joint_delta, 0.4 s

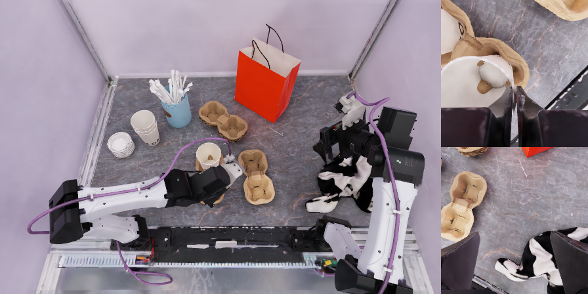R joints -15 53 76 -66 -35 -29, 218 -274 303, 72 40 -56, 50 -87 1, 85. L joints -70 72 50 -36 -17 -13, 134 47 117, 44 -40 -80, -77 -63 -11, 5. Camera -172 4 953, 49 3 -87, 1 -100 -3

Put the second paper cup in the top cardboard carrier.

R500500500500500500501 L500502497509500499497
